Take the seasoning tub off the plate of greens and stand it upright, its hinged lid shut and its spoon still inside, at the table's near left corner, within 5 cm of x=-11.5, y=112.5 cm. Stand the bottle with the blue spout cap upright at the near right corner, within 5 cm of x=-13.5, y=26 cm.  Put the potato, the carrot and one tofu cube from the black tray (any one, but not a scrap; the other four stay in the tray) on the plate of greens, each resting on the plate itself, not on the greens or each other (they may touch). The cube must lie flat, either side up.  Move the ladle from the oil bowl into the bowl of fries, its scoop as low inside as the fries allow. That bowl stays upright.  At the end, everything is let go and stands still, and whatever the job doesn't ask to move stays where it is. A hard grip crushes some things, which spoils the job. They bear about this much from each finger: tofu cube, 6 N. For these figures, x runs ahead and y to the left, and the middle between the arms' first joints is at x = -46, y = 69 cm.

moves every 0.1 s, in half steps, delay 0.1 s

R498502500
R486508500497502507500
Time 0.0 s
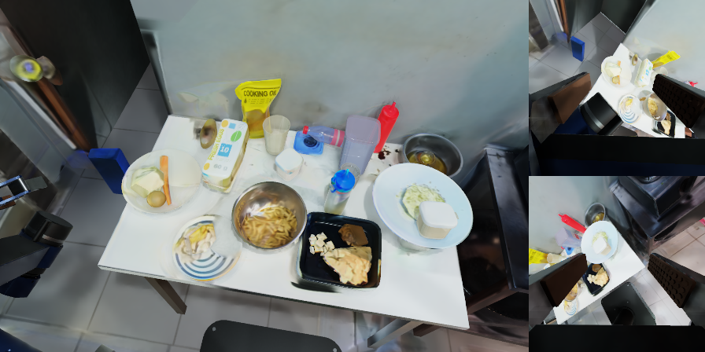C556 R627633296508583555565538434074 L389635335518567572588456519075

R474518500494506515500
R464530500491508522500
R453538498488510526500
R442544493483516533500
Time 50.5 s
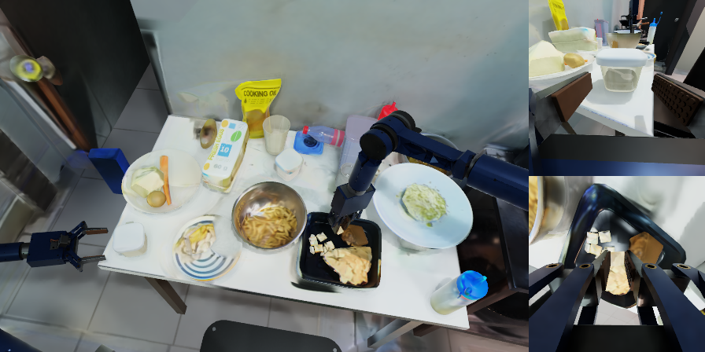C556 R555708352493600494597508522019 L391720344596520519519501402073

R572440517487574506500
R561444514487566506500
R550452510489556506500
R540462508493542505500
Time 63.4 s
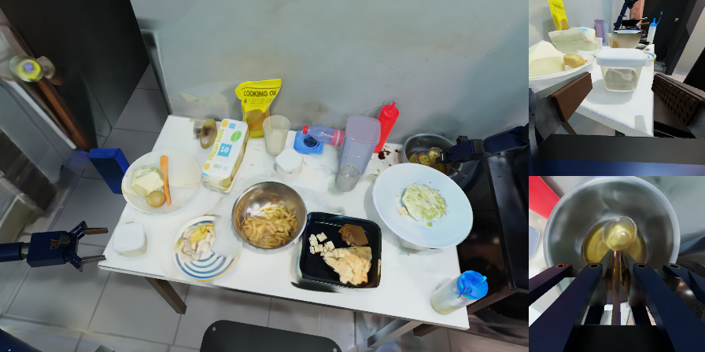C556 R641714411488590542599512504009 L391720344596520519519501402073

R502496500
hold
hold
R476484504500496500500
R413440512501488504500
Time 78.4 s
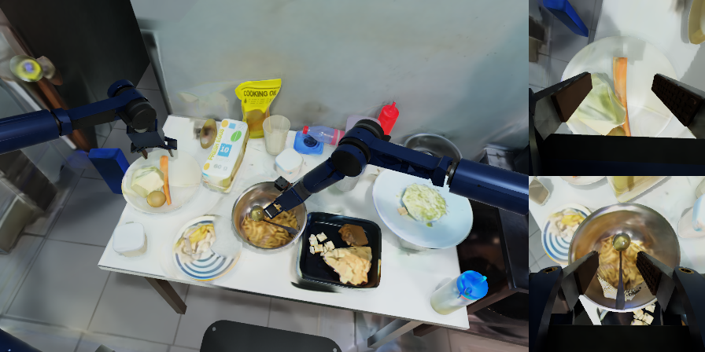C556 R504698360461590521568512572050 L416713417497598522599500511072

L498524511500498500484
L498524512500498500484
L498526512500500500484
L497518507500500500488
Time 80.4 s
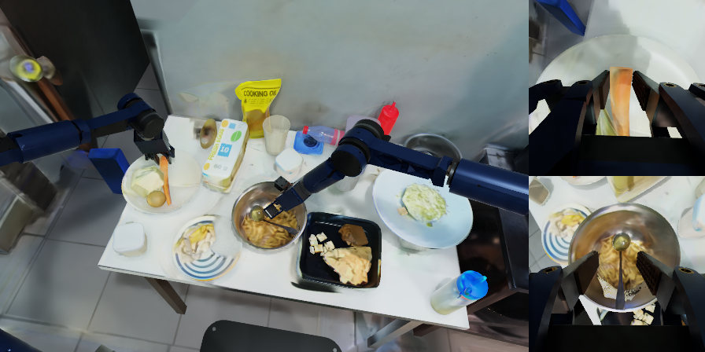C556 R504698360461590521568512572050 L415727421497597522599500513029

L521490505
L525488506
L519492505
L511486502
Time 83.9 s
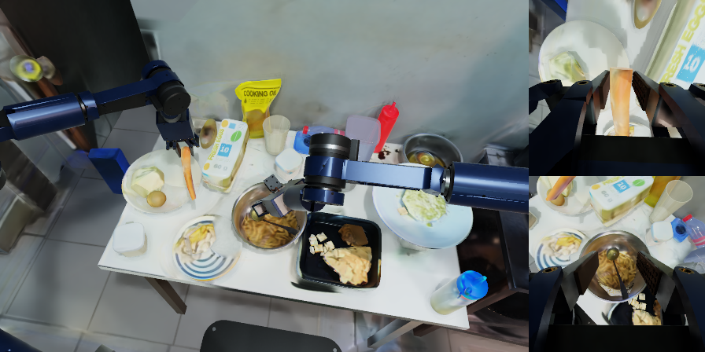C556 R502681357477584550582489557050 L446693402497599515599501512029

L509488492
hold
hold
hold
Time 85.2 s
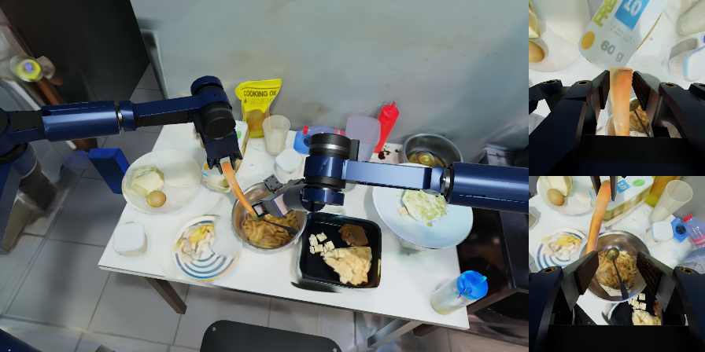C556 R502681357477584550582489557050 L478694386503599516593492537029

L573508449499486494490
L556506458499490494490
L530504475499494496490
L511502490
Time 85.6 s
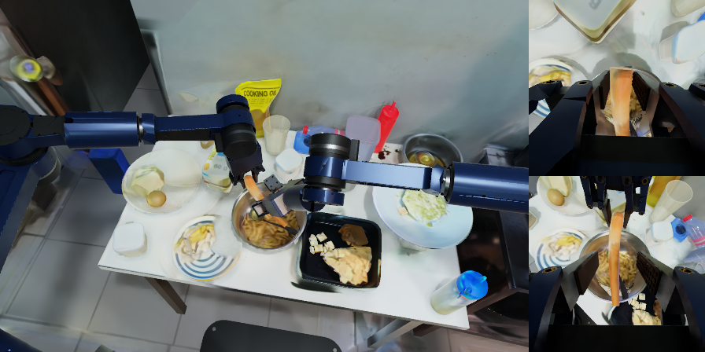C556 R502681357477584550582489557050 L490696378505599516589488545029

hold
hold
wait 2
R490524516
R475576543
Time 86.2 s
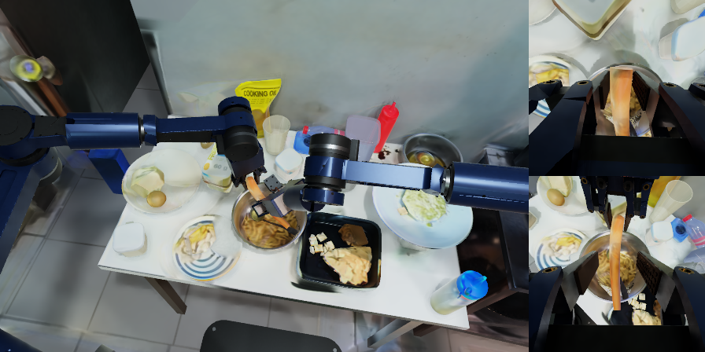C556 R501682359476583550582489557050 L490696377505599516589488545029

R473588543500502500500
R486546516
R497514496
R500502500
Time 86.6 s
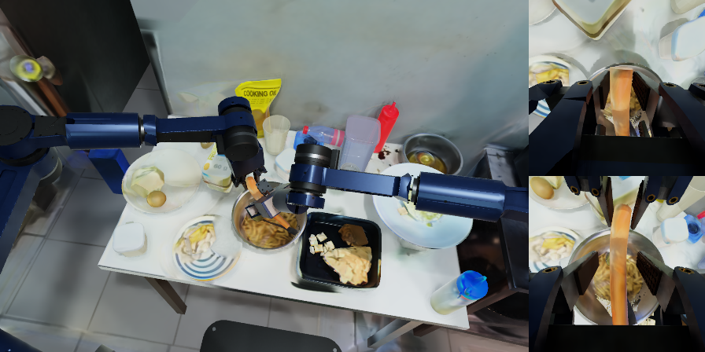C556 R497694364477584550582489556050 L490696377505599516589488545029

hold
hold
R500500500500500500493
R500500498500500500493
R500500500500500500487
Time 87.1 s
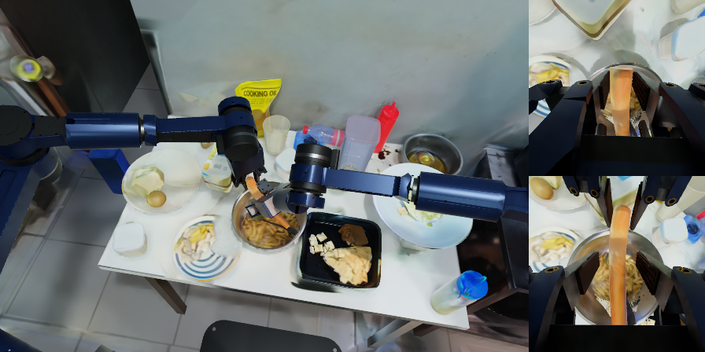C556 R497694364477584550582489556044 L490696377505599516589488545029

R500500500500500500487
R500500500500500500487
R500500500500500500487
R500500500500500500487
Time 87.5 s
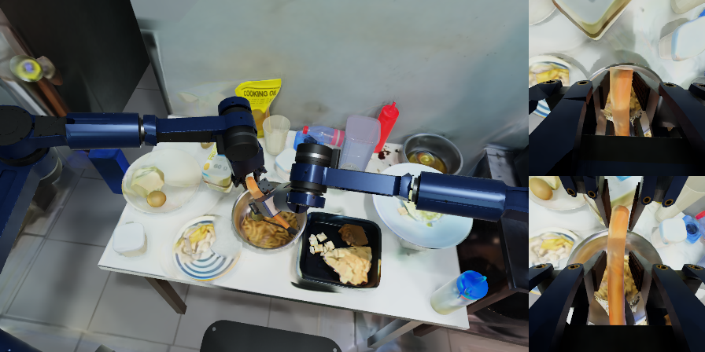C556 R498694365477583550582489556028 L490696377505599516589488544029

R500500500500500500487
R500500500500500500493
R500500500500500500493
R500500500500500500493
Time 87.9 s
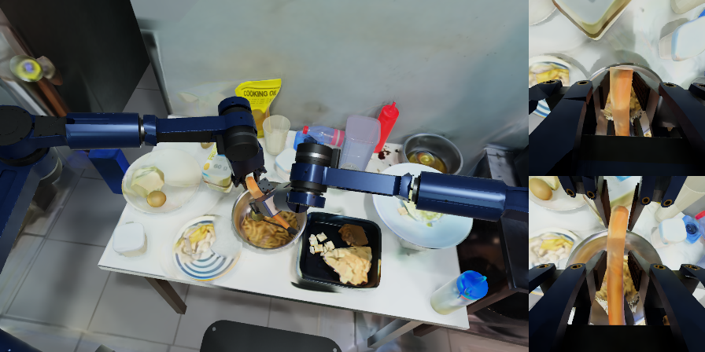C556 R498693365477583550582489556028 L490696377505599516589488545029

hold
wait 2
L500500500500500500540
L500500500500500500540
L500498500500500502538
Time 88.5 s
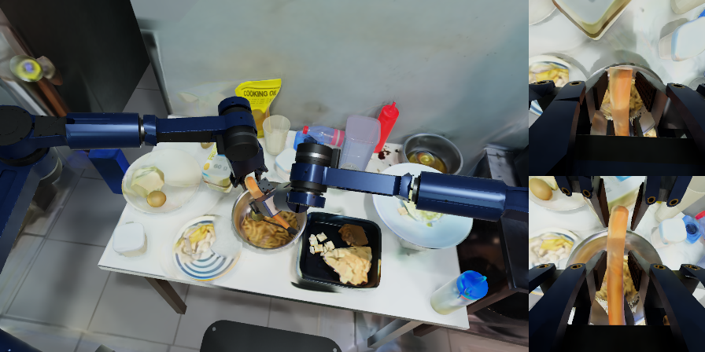C556 R498693364477583550582489556028 L490696377505599516589488545055

L500500500500500502519
L502500500500500500507
hold
hold
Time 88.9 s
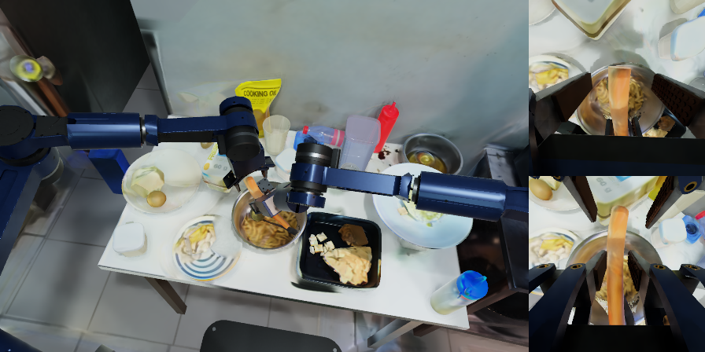C556 R498693364477583550582489556028 L490696377505599516589488545073

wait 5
L497478496
L496434488
L496424490
L500460498
L500492500
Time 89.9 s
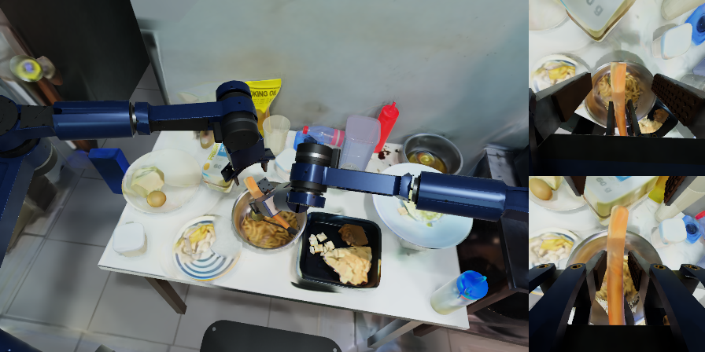C556 R498693364477583550582489556028 L490684376505598516589488545073

hold
hold
hold
R515500504500506500490
R555502515498518500490
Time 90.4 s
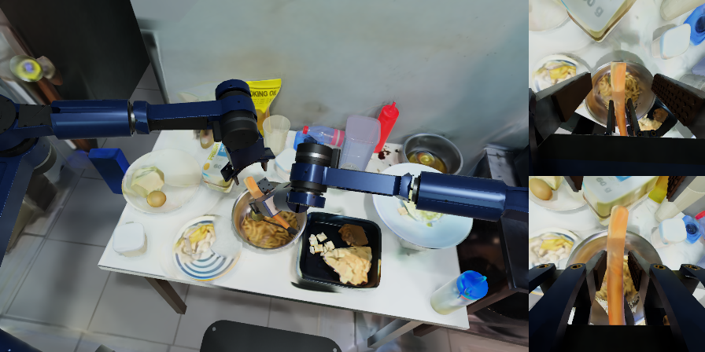C556 R498694364478583550583489555028 L490684376505599516589488544073

R604502527498530500490
R644500535500542500490
R663500532502548500490
R666498525504548501490
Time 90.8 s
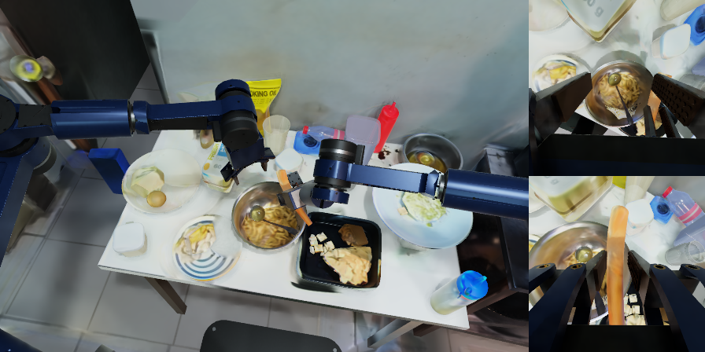C556 R526693371493583555595489528028 L490684376505599516589488545073

R651494518506544501490
R623492510506536501490
R578494505504522501490
R529498503502508500490
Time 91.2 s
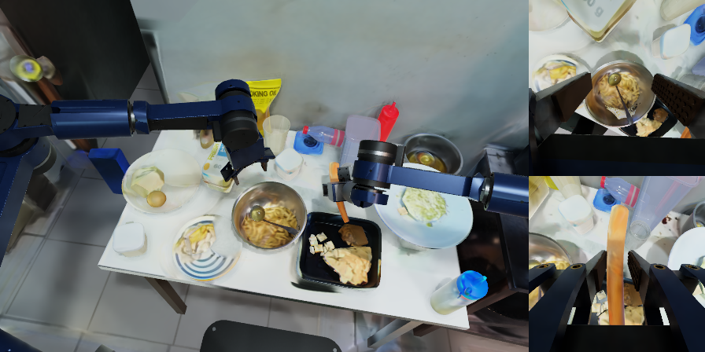C556 R553692373508581558599490501028 L490684376505599516589488545073

R506500501
hold
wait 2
R523500506500508502490
R582498521505526505490
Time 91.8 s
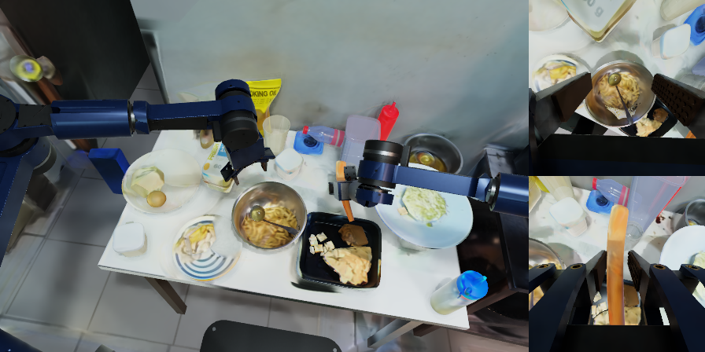C556 R554692373509581558600490499028 L490684376505599516589488545073

R645496533511546508490
R675496530515554508490
R670494521515548506490
R615496509509532505490
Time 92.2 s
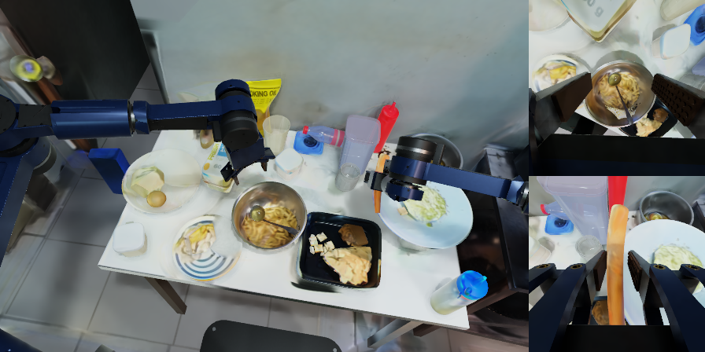C556 R588691380525576560593498463028 L490684376505599516589488545073

R545498503502512502490
R508500501
hold
hold
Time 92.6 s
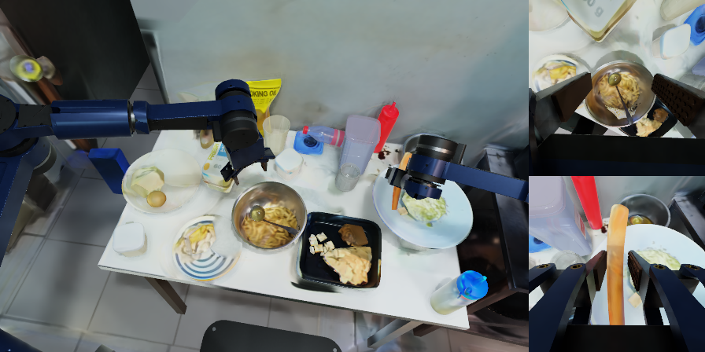C556 R594691380529575559590499457028 L490684376505599516589488545073

hold
R498522500
R496562501
R493570497
R497538492
R498508498
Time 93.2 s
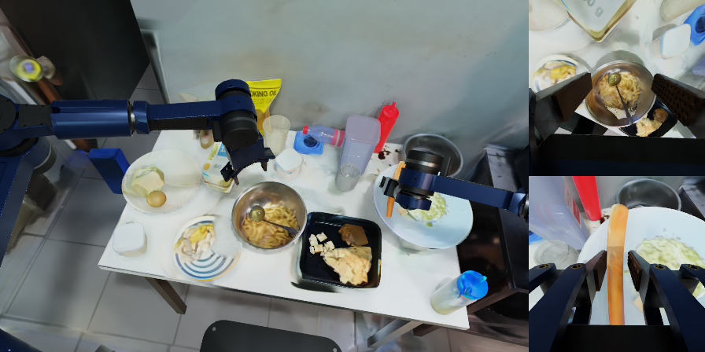C556 R593702379528576559591499458028 L490684376505599516589488545073

hold
hold
hold
R500500500502500500514
R500500500500500500512
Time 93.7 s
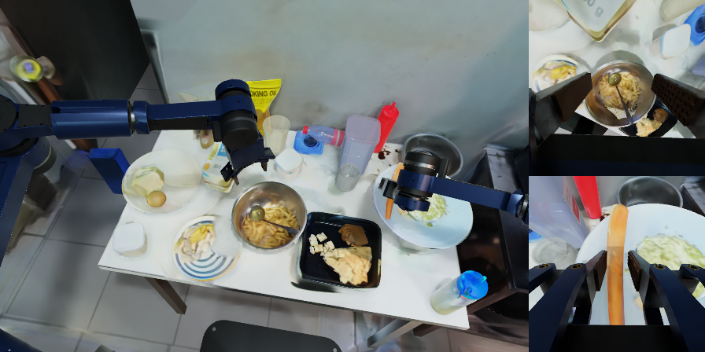C556 R593702380529575560591499458029 L490684376505599516589488545073

R500500500500500500509
hold
hold
hold
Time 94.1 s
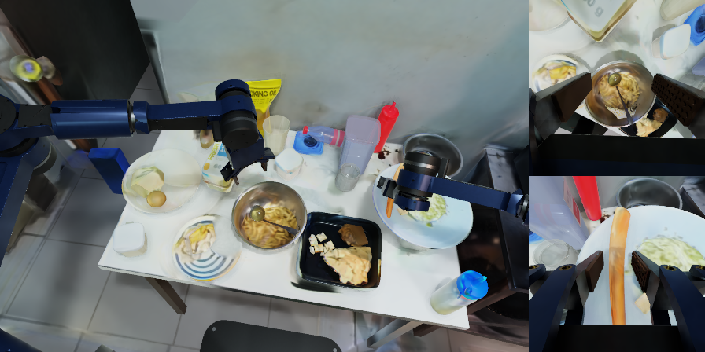C556 R593702379528575560591499458038 L490684376505599516589488545073

R499490494
R496478490
R494474491
R495472493
R497482494
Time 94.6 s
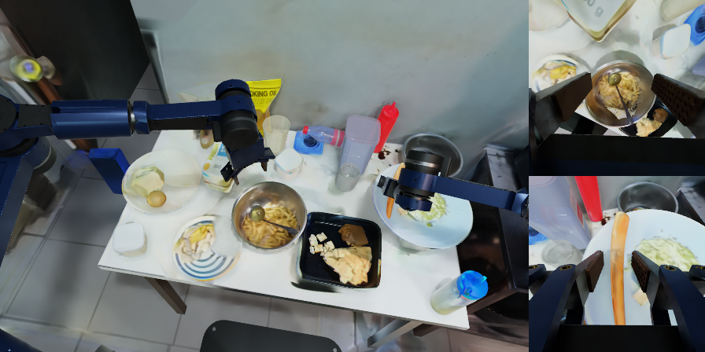C556 R592697377528575560591499458038 L490684376505599516589488545073

R500482498500500500537
R500476498500500500537
R500470500500500500526
R500472500500500500509
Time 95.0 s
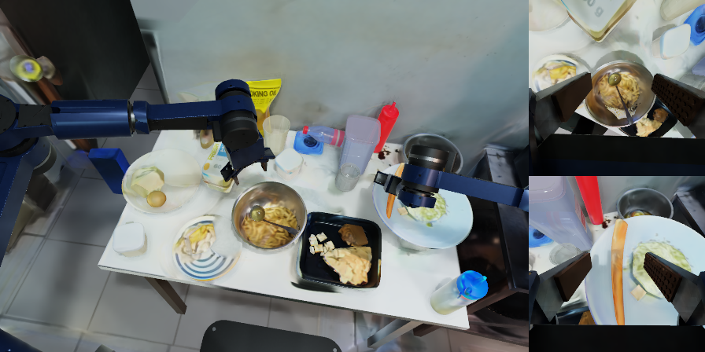C556 R592692377528575559591499458073 L490684376505599516589488545073

R498472500
R498470498
R500470498
R500482500
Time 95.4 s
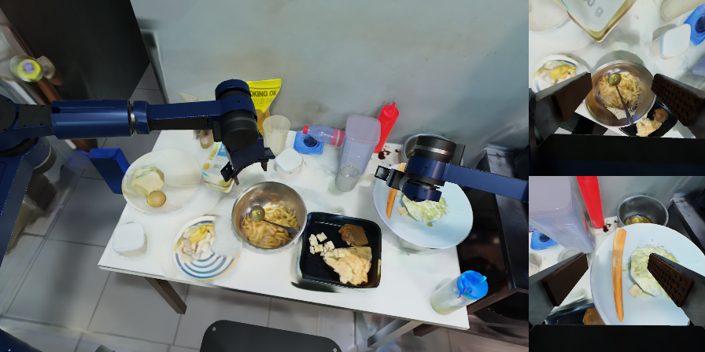C556 R591686376528575559591499458074 L490684376505599516589488545073

R500496502
hold
hold
L435524509500492512500
L287566521502472538500
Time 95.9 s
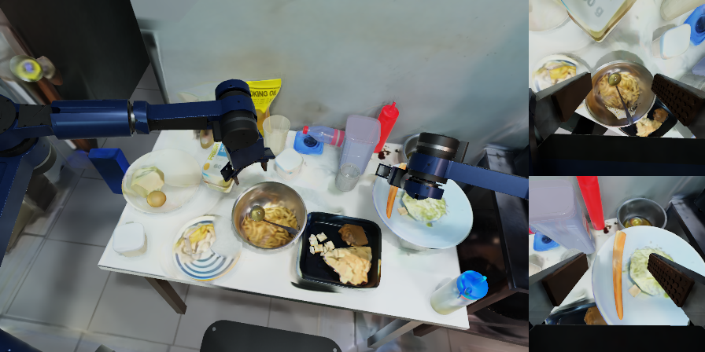C556 R591686377528575559591499458074 L485686376501599517588491547073

L191580517507458554500
L246556499505466544500
L393522493501488518500
L479504497
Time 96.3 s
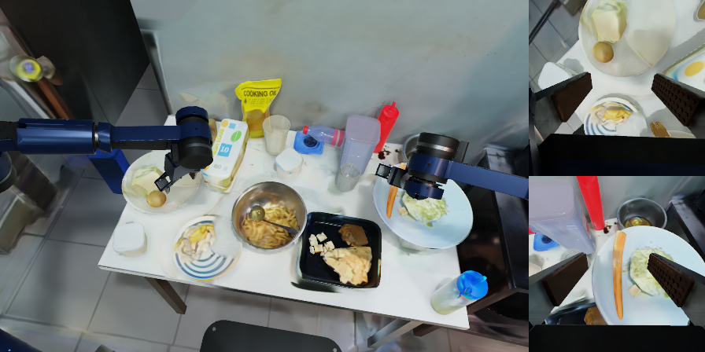C556 R591686377528575559591499458074 L436698378468594516574514565073

hold
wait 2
L488512504502502498500
L459540511507504495500
L426566508511508492500
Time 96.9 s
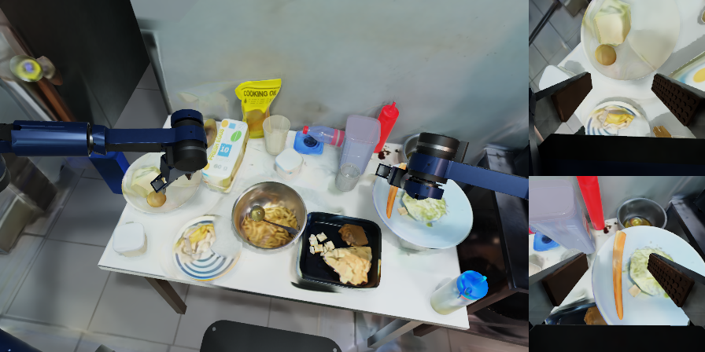C556 R591686377528575559591499458074 L434701379471594520576510564073

L416572496511512490500
L426562480507512491500
L446538481503506493500
L476514492
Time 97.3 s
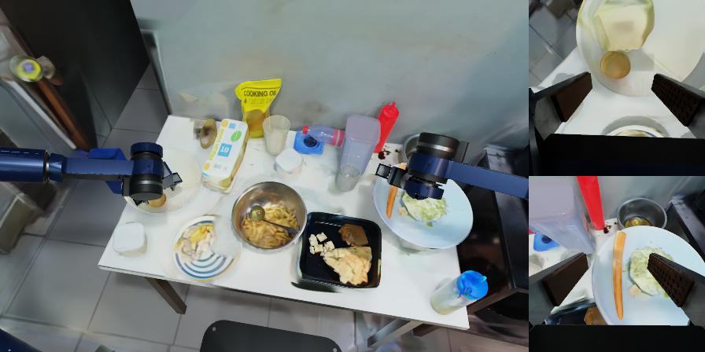C556 R591686377528575559591499458074 L419714377480594527581501558073

L494502499
hold
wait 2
L494528515
L482578539
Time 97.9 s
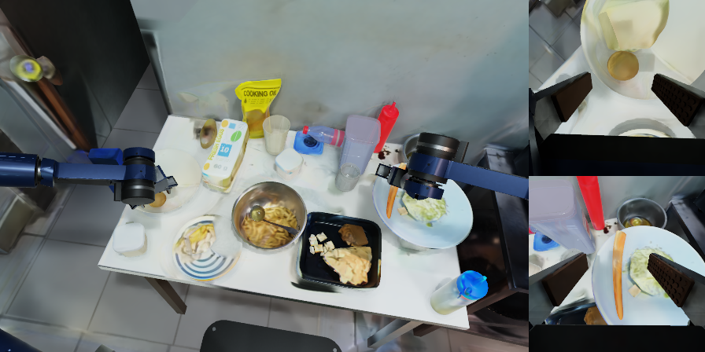C556 R591686377528575559591499458074 L418716379480594528581500558073

L474588539
L482546515
L496512499
hold
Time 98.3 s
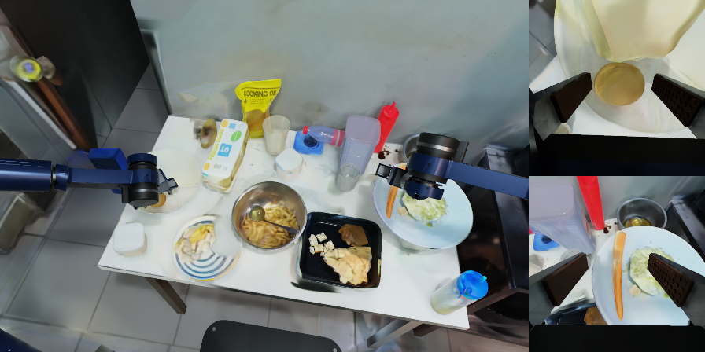C556 R591686377528575559591499458074 L415727384480594528582500558074

hold
hold
L500500500500500500495
L502500500500500500495
L502500500500500500495
